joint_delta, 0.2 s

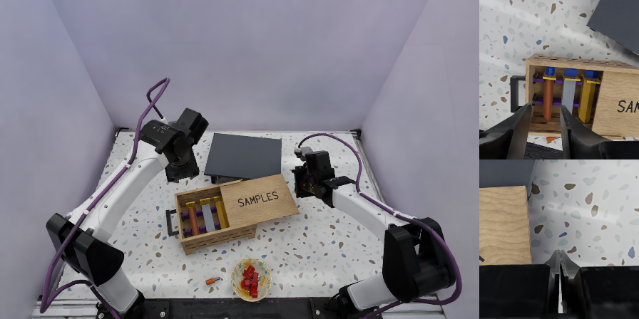R joints 15 87 55 -16 1 4, 369 -202 105, 64 16 -75, 20 -98 -4, 0. L joints -30 98 106 -78 -21 -44, 322 166 249, 46 16 -88, 31 -95 -1, 30. Camera -110 21 871, 62 -2 -78, -2 -100 2

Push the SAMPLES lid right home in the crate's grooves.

R499496500505499503500 L500500500500500500499
